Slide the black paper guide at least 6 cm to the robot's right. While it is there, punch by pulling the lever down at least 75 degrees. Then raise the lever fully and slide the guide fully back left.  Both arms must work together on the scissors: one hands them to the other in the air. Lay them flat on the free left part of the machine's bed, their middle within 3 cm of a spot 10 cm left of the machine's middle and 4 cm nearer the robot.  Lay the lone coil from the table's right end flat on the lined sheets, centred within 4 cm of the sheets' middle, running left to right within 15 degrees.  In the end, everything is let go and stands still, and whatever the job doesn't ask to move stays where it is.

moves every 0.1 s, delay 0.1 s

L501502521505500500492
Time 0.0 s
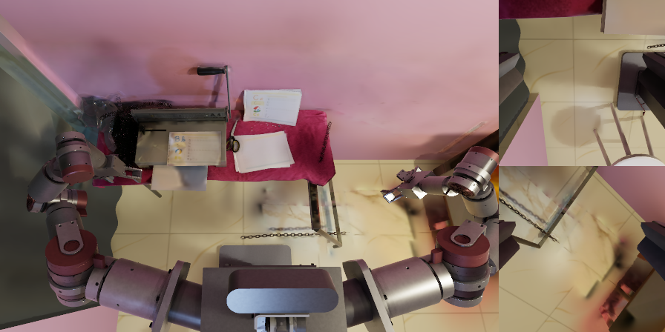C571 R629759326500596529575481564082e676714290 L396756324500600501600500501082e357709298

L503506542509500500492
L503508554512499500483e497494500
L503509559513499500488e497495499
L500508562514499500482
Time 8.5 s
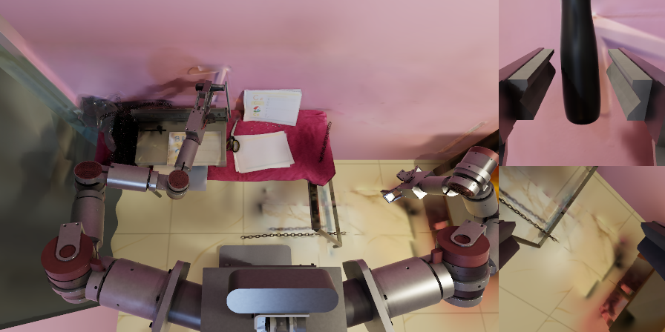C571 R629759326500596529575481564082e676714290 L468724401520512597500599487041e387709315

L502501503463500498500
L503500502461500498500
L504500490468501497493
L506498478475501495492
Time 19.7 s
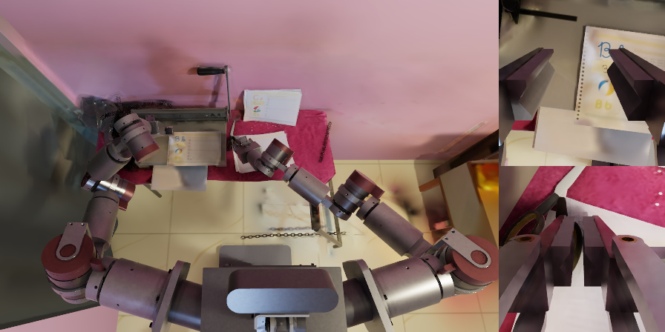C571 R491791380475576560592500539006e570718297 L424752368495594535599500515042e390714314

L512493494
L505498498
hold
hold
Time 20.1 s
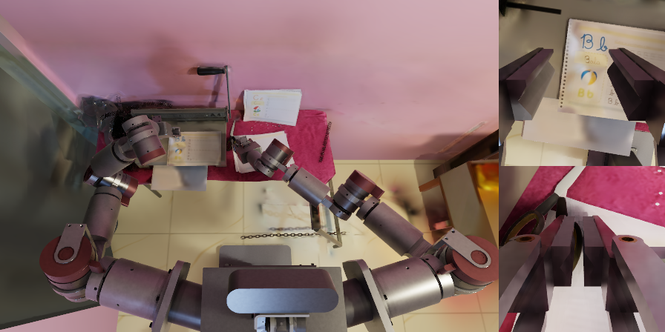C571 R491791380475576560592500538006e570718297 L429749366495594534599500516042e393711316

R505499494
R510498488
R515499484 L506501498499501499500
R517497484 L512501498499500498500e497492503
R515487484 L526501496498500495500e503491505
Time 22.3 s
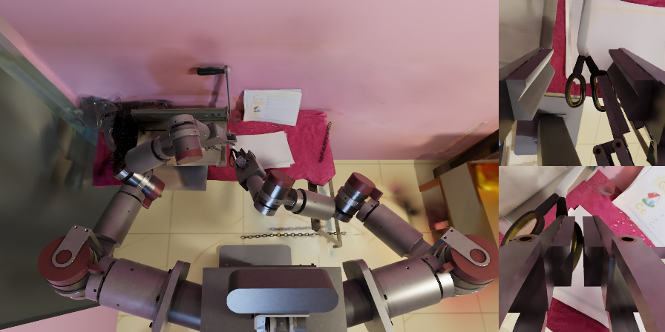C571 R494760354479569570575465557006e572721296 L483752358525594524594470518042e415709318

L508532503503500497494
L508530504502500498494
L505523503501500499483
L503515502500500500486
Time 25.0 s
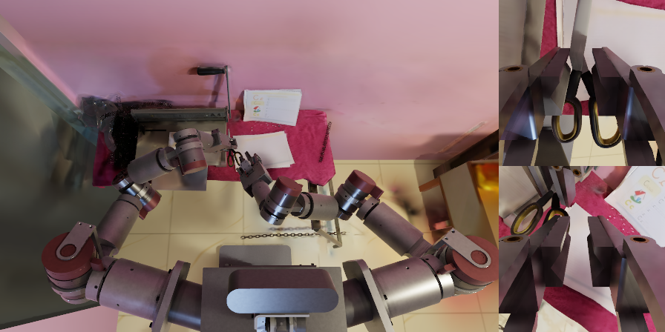C571 R498750347479569570576466556013e571719297 L486765361529591528592466517017e411718313

R554516516496517506507 L446499508498500502490
R562524523495519506509e529528499 L438501510497501505490
R562523522495519506506e529527496 L436502511495502508490
R563525520495520506508 L436502511495503509490
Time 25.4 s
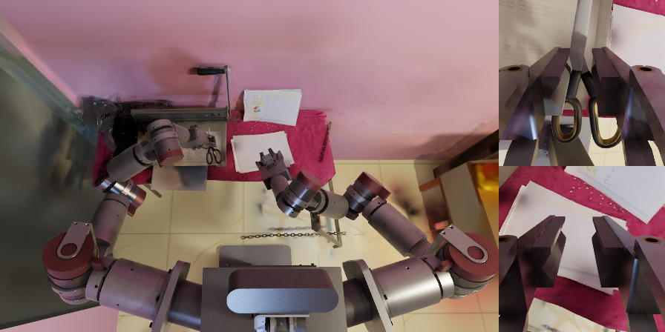C571 R521755353491572569591477536022e580726298 L463766364525594524595471515017e397717313

R563524521495520506505 L436501511495503510490
R563523522495520506507 L435502510494502510490
R563523522495519506505 L436501510495502509490
R563523521495519506508 L437502510495503509490
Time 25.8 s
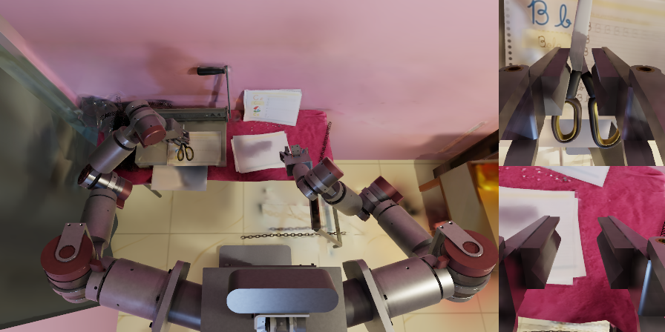C571 R545764362503576564599488510030e593733299 L436767367512598515598486511016e388711315

R563523521495520506506 L437502510495503509490
R561522520495519506508 L447507510496501507490
R560521520496518506505 L457513509498500505490
R547517515497514504505 L470519506
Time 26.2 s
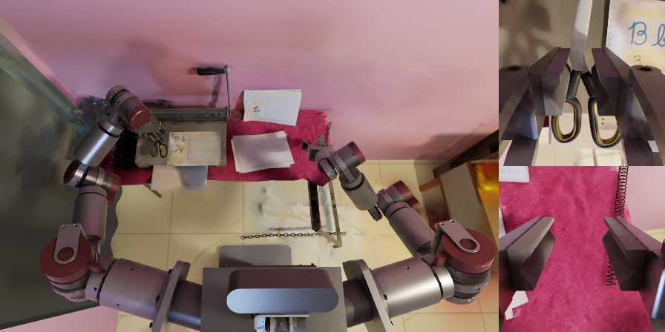C571 R570772371512581557599497483038e605737300 L413769371502600509600498507016e381707315

R534512510497510503500 L478522505
R516506505498505502500 L487520502
R506502502 L494517500
L498512500
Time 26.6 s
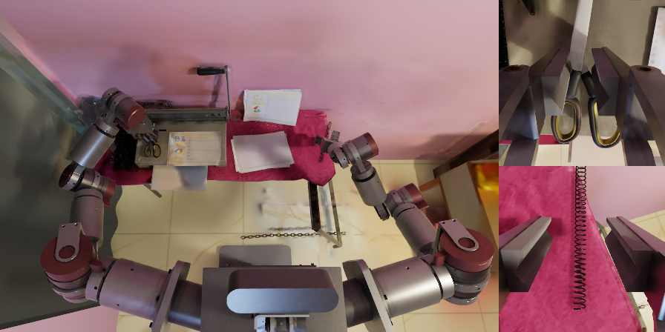C571 R581776375515583553596500472041e611738300 L406776373500600509600499507016e378709312

L499508499
L500504499
hold
hold
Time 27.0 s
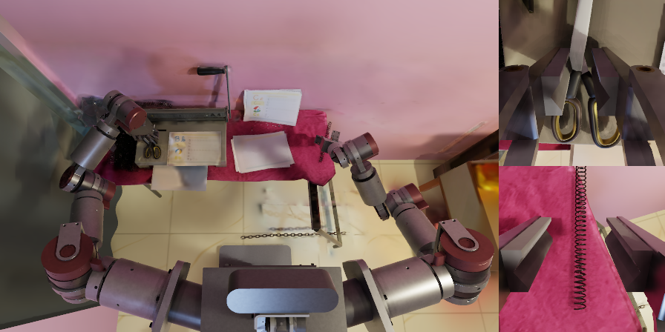C571 R581776375515584553596500472041e611738300 L405779373500600508600499507016e378710312

hold
R502512504 L499500500500500500514
R503525509
R504530508500501499495 L500499500500500500515
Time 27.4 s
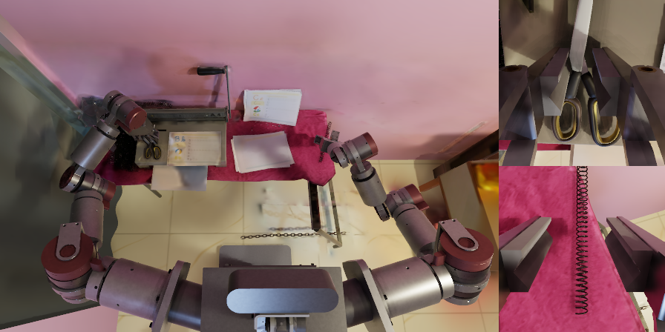C571 R581779377515583553596501472041e612739299 L405779373500600508600499507022e378710312

R504530507500501499495 L500499500499500500506
R502524504500500500495 L500487499
R501519501 L500475498
R501512500500500500484 L496469488502501500511
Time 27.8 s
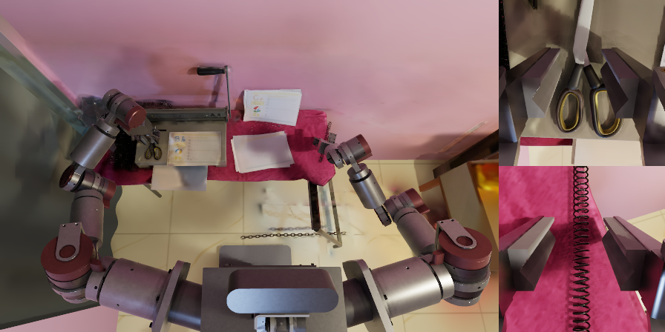C571 R582790379516583553596501471037e613741296 L405777372500600507600500507031e377709312

R501507499500500500484 L491468478503501500511
R500503500500500500477 L483472466503502500524
R500501500500500500486 L479476457504503500518
R500500500500500500492 L477478454504503501527
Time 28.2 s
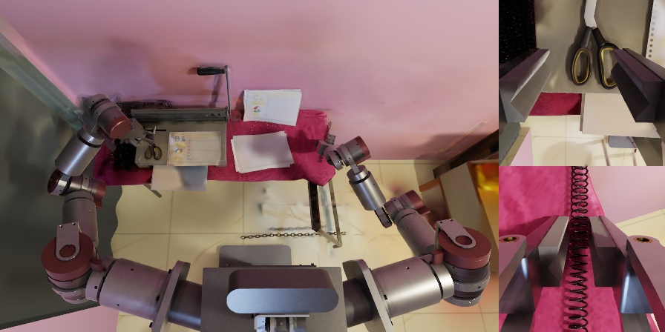C571 R582793379515583553596501471014e614742295 L402764361501599512600499505052e369708308

R501500500500500500495 L477478454504502501518
R500500500500500500495 L482483464503502501519
R500500500500500500495 L485488473502502501510e477490483
L493494486500501500506e485490490
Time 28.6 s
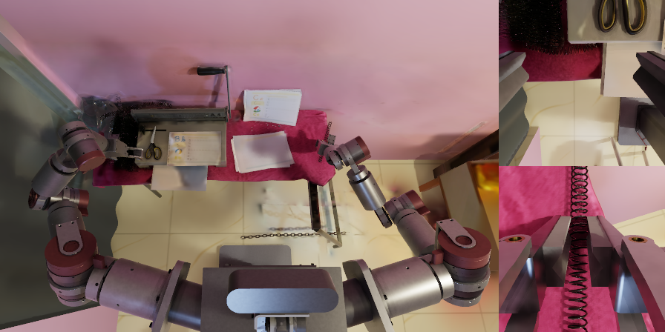C571 R582793379516583553596501471012e614742295 L395756346500598518600500502076e358709299

L495498496
hold
hold
hold
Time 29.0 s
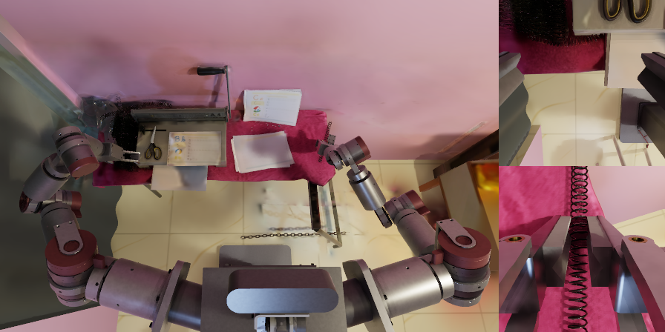C571 R582793379516583553596501471012e614742295 L393755342500598518600500501081e355707296

R498488500
R495476499500498500490
R483476500500489500490
R474481499500480500490
R465489497501472500490
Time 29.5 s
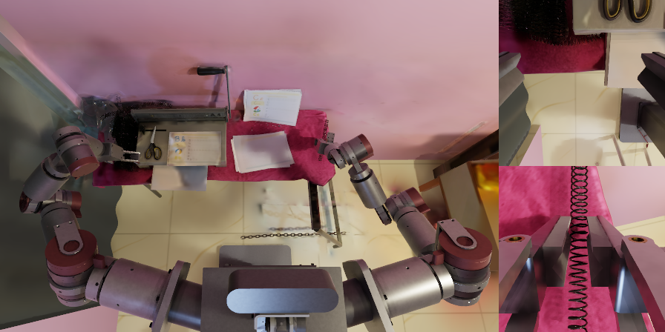C571 R578786378510584554598500482012e614740297 L393755342500598517600500501081e355707296

R458495495501466500490
R457498494500465500490
R457497495501465500490
R457497495501465500490
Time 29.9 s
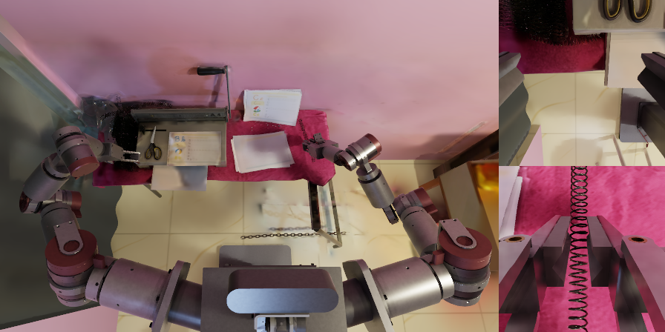C571 R559783376483583553595499532012e620740298 L393755342500598517600500501081e355707296

R457497495500465500490
R457496495500465500490
R456495496500465500490
R455494496500465500490
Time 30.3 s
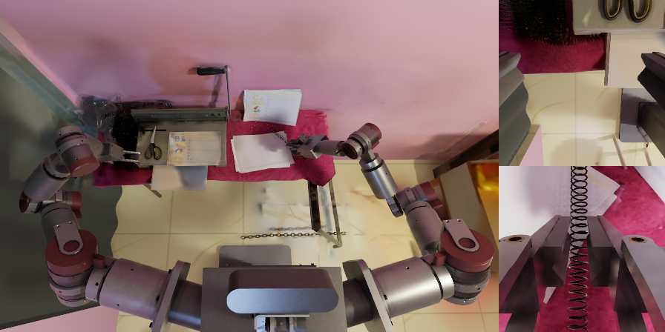C571 R542783373460584537564496577010e621735304 L393755342500598517600500501081e355707296

R454493495500465501500
R455494495500467501500
R456495495500469501500
R465504497499479500506
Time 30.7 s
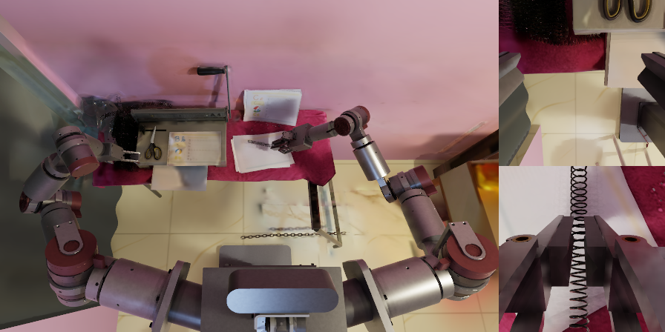C571 R525782370447584513517495599008e613726313 L393755342500598517600500501081e355707296

R473512498499489500500
R484516498500495500500
R492517498
R497512499
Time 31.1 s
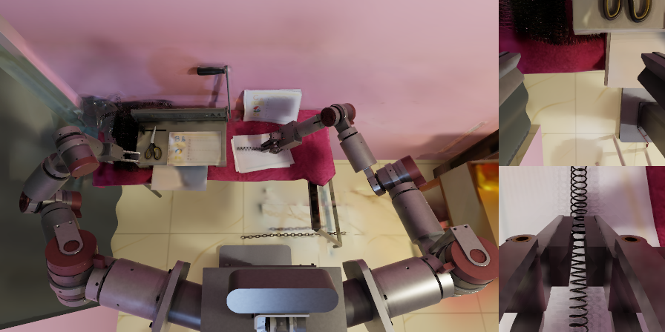C571 R516787370446584504501496600008e602719316 L393755342500598517600500501081e355707296

R499508499
R499503500e494502496
Re495501496
hold
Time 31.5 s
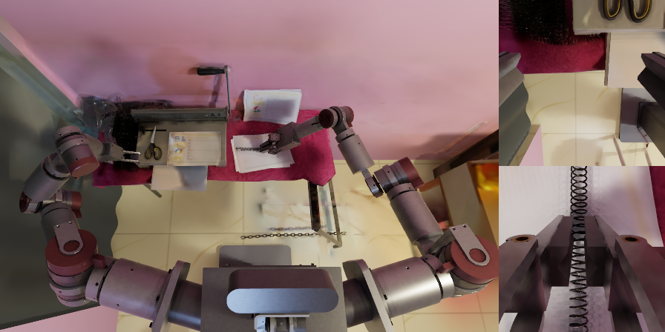C571 R515790370446584504501495600008e600720315 L393755342500598517600500501081e355707296

hold
hold
R500500500500500500514
R500500500500500500511
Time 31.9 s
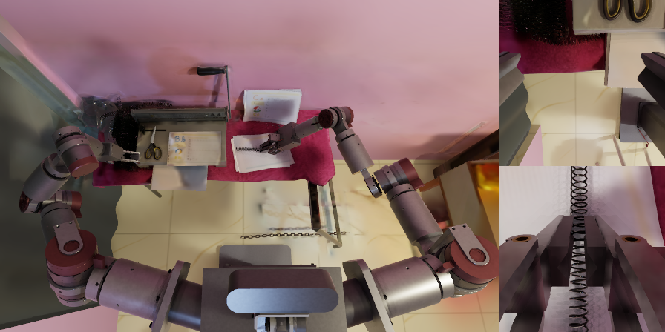C571 R515790370446584504501495600009e600720314 L393755342500598517600500501081e355707296

R500500500500500500508
hold
hold
hold
R501496500500500500513
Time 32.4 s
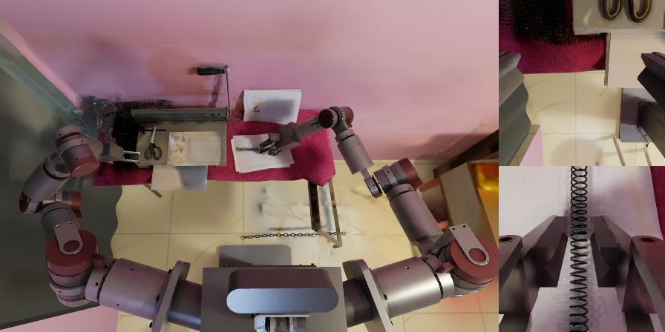C571 R515790370446584504501495600018e600720314 L393755342500598517600500501081e355707296

R502492500500500500513
R508479498500500500514
R514467497500500500507
R529463493501500500522
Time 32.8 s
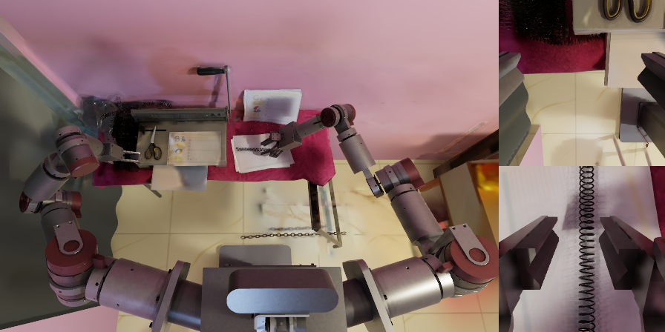C571 R517784368446584503501497600033e602720315 L393755342500598517600500501081e355707296

R542463488501500500519
R551467485500500500533e533512495
R552468484500500500523e530510494
R540478487500501500523
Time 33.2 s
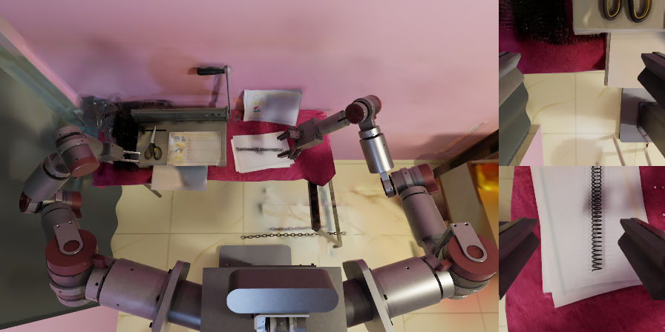C571 R533768363446584503500496600065e614723315 L393755342500598517600500501081e355707296

R528485491500501500512
R514493496500500500507
R505498500
hold
